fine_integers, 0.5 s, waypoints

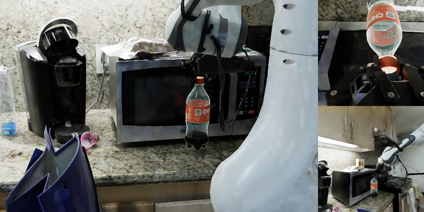R 652 -129 231, 57 -7 -82, 11 99 0, 30. Camera -431 351 536, 90 -30 -31, -31 -95 1
65174,-12944,23056,1375,25222,-488,3048

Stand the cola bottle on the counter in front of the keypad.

60016,-24976,23519,8363,24116,-2661,39
